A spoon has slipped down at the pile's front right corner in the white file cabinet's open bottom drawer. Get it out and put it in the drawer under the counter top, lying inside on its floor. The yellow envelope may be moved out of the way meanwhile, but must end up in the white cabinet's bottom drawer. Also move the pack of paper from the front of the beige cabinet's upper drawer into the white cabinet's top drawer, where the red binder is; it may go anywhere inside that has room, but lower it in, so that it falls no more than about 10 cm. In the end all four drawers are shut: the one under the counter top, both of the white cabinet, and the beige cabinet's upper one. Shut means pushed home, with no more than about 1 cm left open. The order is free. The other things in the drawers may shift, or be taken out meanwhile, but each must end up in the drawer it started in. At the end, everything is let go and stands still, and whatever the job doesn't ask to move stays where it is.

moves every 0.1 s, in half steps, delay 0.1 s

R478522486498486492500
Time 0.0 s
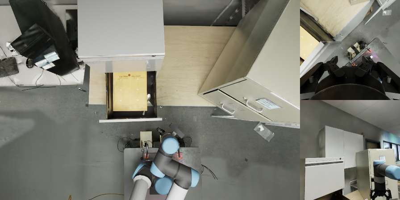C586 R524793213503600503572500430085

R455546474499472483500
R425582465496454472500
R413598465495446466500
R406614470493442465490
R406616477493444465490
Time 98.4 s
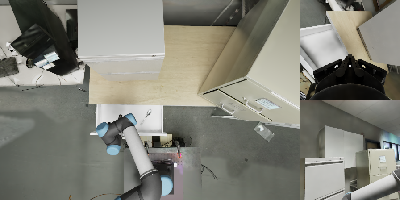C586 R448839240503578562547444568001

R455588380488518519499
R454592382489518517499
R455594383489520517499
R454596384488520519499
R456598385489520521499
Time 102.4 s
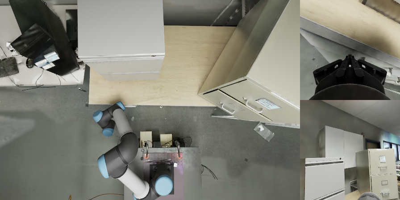C586 R429898263506573568593471523007

R495458410500500500515
R494428416500500500537
R495408424500500500525
R496386439500500500540
R496382443500500500531
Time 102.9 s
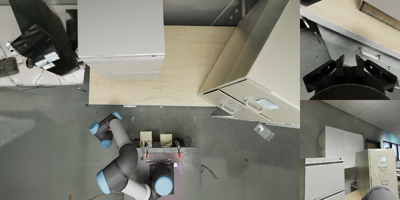C586 R429884244506573568593471523045

R495396455502500501536
R497414460502500501527
R498452477500500500514
R499478487
R499498497
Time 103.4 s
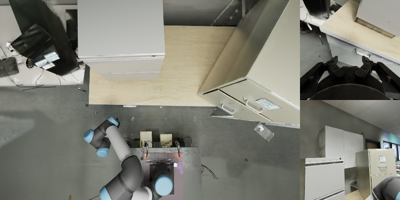C586 R428866236506573568593471523085

hold
hold
R499498497
hold
hold
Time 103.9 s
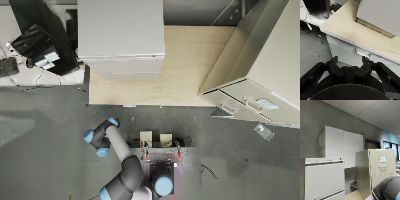C586 R428866236506573568593471523085

hold
hold
hold
hold
hold
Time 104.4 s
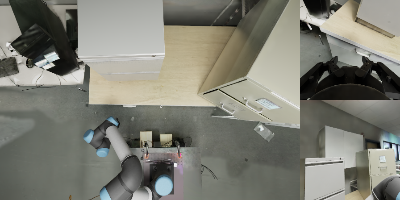C586 R428866236506573568593471523085

hold
hold
hold
hold
hold
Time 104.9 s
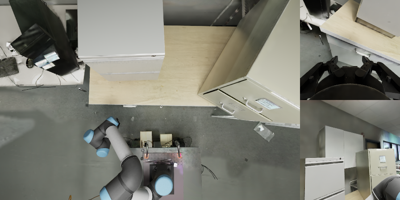C586 R428866236506573568593471523085

done
